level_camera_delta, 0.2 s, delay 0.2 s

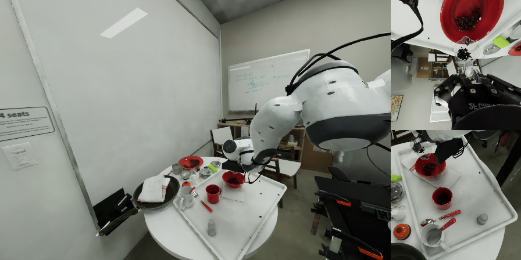R 263 460 813, 33 62 72, -90 -3 44, 24. Camera 658, -2 26 97, 100 7 0

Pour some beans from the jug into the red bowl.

R501498502501500500476
